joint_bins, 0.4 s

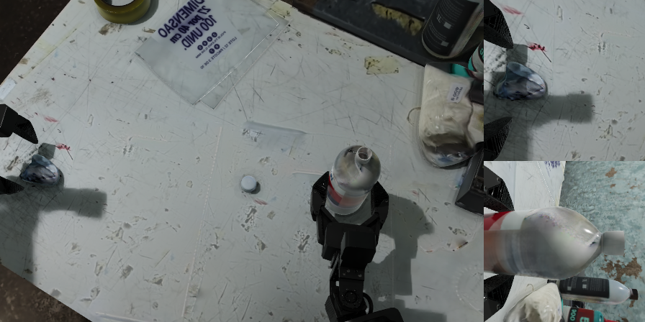R joints -21 -16 51 -76 -28 -5 -23, 591 1 88, 93 31 -21, 31 -95 0, 77. L joints -12 60 -9 -49 -3 -19 -77, 356 560 32, 13 -40 -91, -95 -31 0, 91. Camera 169 13 1113, 33 16 -93, 44 -90 0

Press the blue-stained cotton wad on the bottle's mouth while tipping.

128 128 128 128 128 128 128 100 120 123 123 138 123 121 130 121
